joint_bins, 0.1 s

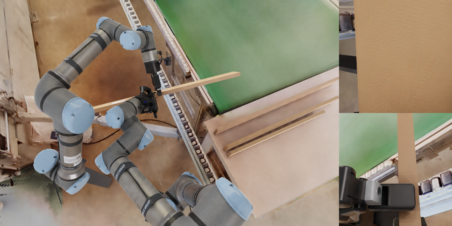R joints -23 -76 -123 -54 41 124, 472 -62 317, 77 -14 -63, -60 -48 -64, 20. L joints -101 -122 -58 -129 55 55, 495 -77 299, -61 -47 -64, -51 -38 77, 88. Camera 44 -314 1187, 38 15 -91, 37 -93 0

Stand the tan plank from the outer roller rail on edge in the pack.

128 128 128 128 128 128 0 128 128 128 128 128 128 255
